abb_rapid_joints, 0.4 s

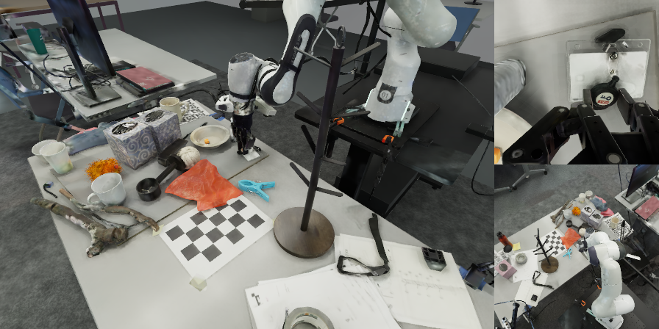R joints -31 41 0 -116 -1 156 -14, 501 -303 34, -1 -1 -100, 25 97 -1, 33. Camera 1091 308 657, -55 -54 -64, -71 71 0
MoveAbsJ [-30.9,40.6,0.0,-115.9,-1.5,156.2,-14.4], vmax, fine, tool0;
g_MoveTo 32.5;

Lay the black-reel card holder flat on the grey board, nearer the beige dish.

MoveAbsJ [-31.8,41.4,0.9,-114.2,-1.1,155.4,-15.9], vmax, fine, tool0;
g_MoveTo 0.2;
